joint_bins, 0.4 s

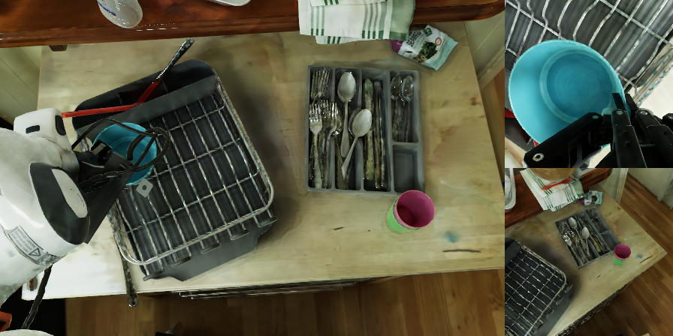R joints 4 -20 37 -142 -3 134 -23, 380 279 205, 24 -11 -96, -87 40 -27, 3. Camera 188 -22 1022, 30 5 -95, 17 -99 0

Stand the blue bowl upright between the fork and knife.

137 130 139 130 130 127 134 1
